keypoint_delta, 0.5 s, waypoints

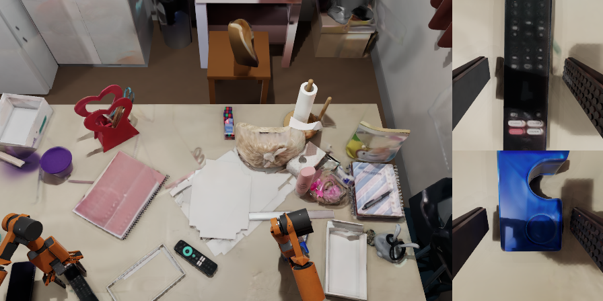R 206 1281 337, 25 96 7, 30 -1 -95, 72. L -506 1285 248, 22 94 -26, -75 0 -66, 67. Camera 1307, -1 87 49, 100 1 0

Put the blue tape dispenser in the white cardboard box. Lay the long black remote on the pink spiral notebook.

R500502499509499469490499532 L501502499526500525472499475
